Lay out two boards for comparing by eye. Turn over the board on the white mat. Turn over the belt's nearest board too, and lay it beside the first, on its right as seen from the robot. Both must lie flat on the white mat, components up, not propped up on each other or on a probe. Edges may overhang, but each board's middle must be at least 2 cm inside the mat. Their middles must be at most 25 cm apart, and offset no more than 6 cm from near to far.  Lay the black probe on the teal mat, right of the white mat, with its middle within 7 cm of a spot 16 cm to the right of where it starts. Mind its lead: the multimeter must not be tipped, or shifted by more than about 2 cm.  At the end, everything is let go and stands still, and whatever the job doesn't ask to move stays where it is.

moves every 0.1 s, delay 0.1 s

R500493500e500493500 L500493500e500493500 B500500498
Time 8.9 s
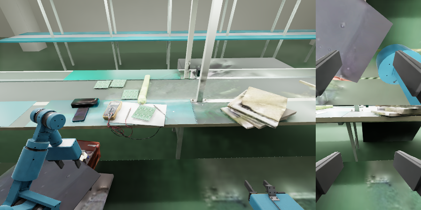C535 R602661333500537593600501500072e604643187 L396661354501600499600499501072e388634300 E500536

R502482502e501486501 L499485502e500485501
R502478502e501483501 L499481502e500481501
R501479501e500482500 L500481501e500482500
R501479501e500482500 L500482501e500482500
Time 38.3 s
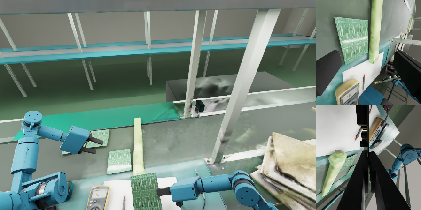C535 R498657320411546508461435435002e606654259 L420661377577562514561421511072e393632301 E500536

R496489502539478497499
R496493503539478497499
R497498503538478497499
R497500503539477498499
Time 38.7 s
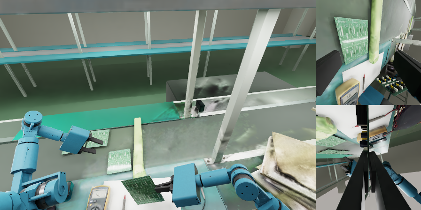C535 R496653321411545505489488401002e611650268 L420661377577562514561421511072e393632301 E500536

R497503503539478498499e507492515
R496505502538478498499e504493512
R495509502538478499499
R496514503538478499499
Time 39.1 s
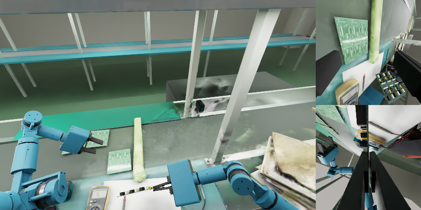C535 R494654321411545501523546414002e615646275 L420661377577562514561421511072e393632301 E500536

R497519502537478499499
R497521502538478500499
R497525502535480500499
R497528502532481500499
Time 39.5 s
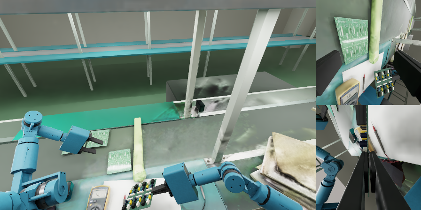C535 R492662322411546497544583465002e618643280 L420661377577562514561421511072e393632301 E500536

R498531502523486500499
R499532501514492500499e493506493
R500525500507496500499e493507491
R499517498
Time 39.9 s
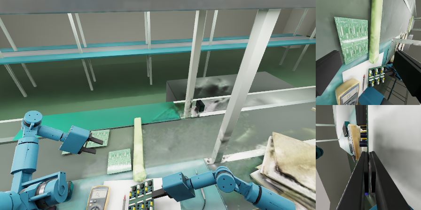C535 R492675323412547496547588501002e618643280 L420661377577562514561421511072e393632301 E500536

R500508499
hold
hold
hold
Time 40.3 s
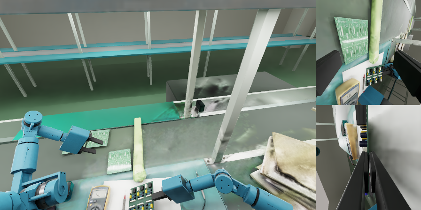C535 R492678323412547496547588502002e617644279 L420661377577562514561421511072e393632301 E500536

R499500500500500500514
R498500500500500500512
R498501500500500500520
R499502500500500500513
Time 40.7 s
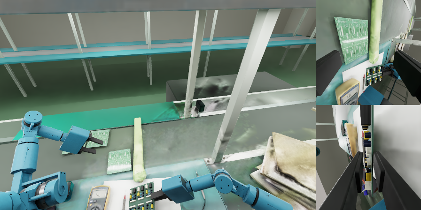C535 R491678323412547496547588502018e617644279 L420661377577562514561421511072e393632301 E500536

R499502500500500500520
R498502500500500500515
R498502500500500500521
R498503500500500500516
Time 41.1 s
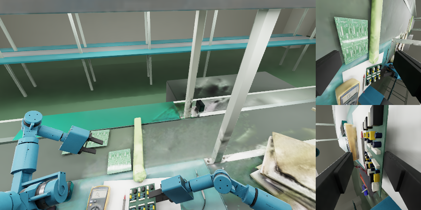C535 R491679324412547496547588502047e616644279 L420661377577562514561421511072e393632301 E500536

R497503500500500500520
R497502500500500500514
R498504500500500500505
R500506500
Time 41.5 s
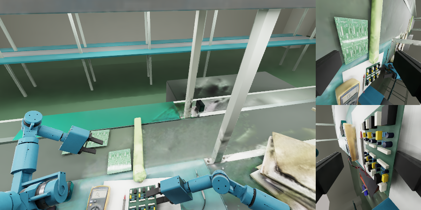C535 R490680324412547496547588501071e615644279 L420661377577562514561421511072e393632301 E500536

R500505500
R500504500
R502501500
R504499500
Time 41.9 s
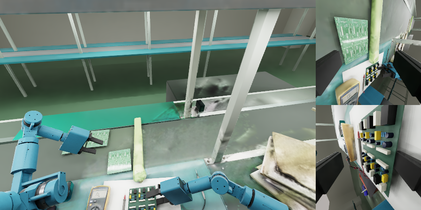C535 R490682324412547496547588501071e615644278 L420661377577562514561421511072e393632301 E500536

R509496500
R512493500
R522488499
R530483497
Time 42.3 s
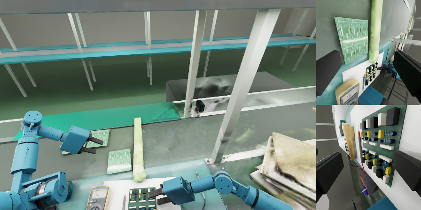C535 R494680323412547496547588502071e619644277 L420661377577562514561421511072e393632301 E500536

R541479496
R547476494
R550476494e538491483 L503508499
R551476494e536490482 L506516498
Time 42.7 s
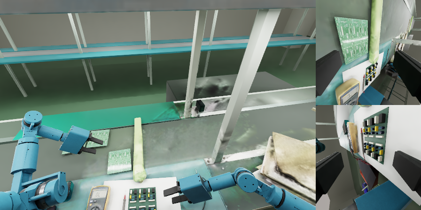C535 R511670321412547495547589502071e633640273 L421661377577562515561421511072e393632301 E500536

R545478495 L510526497499499499500
R540480496 L513534496499498498500
R529486497 L512529495
R520491498 L509521496500500498500
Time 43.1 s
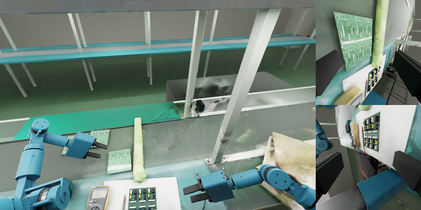C535 R529662318412547496547589501071e646636267 L425672376578560516559420512072e395635297 E500536

R509495499 L505511499
R503499501 L501503499
hold
hold
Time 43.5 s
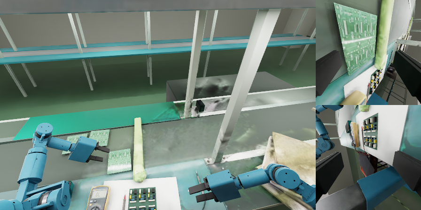C535 R532660318412547496547588501071e650634266 L426676376579559516558420512072e396637296 E500536

L502509500501499497500
L503517499502499493500
L504519498501500491500
L504518499501500491500
L503511500501500494500
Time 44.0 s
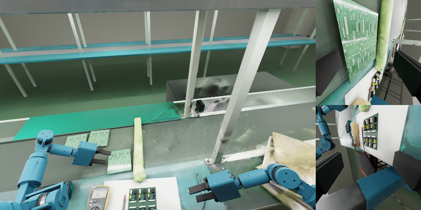C535 R532660318412547496547588501071e650634266 L429683375585550517549414510072e394638294 E500536

L503504500500500496500
L502500500
hold
hold
